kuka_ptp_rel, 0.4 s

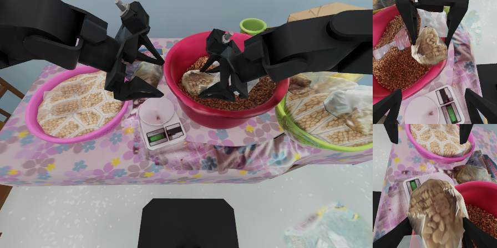R joints -86 43 99 -117 -64 12 28, 481 -17 271, 19 75 -64, 96 -1 27, 55. L joints 77 -55 -80 119 70 -26 -37, 465 82 306, 17 -75 -64, -97 -3 -23, 77. Torso joints 12. Base. Camera 219 24 529, 51 -1 -86, 0 -100 1

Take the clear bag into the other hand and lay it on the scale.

R: PTP_REL {A1 0.43, A2 -1.42, A3 -0.13, A4 -0.54, A5 0.17, A6 -1.99, A7 0.46}
R: GRIP(50.5)
L: PTP_REL {A1 -0.01, A2 1.03, A3 0.12, A4 0.49, A5 -0.39, A6 0.85, A7 0.00}
L: GRIP(78.4)
